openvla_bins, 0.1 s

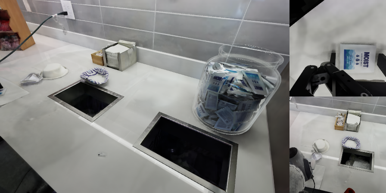R -669 -20 641, -2 80 60, -41 -56 73, 72. Camera 395, 2 -80 -60

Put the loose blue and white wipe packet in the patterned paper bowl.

127 128 128 128 128 128 195
